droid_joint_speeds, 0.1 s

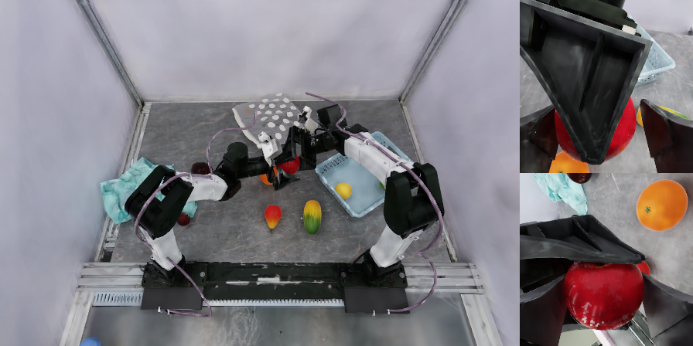R joints 21 99 74 -30 -45 31, 316 -45 180, 13 80 -59, 13 -61 -78, 76. L joints -38 102 47 51 39 2, 307 -63 175, 23 -97 -5, -97 -23 1, 88. Camera -165 16 950, 50 2 -87, 0 -100 -3

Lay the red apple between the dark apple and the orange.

[0.00, 0.00, 0.00, 0.00, 0.00, 0.00, 0.22, -0.01, 0.00, 0.01, 0.00, -0.01, 0.00, 0.00]
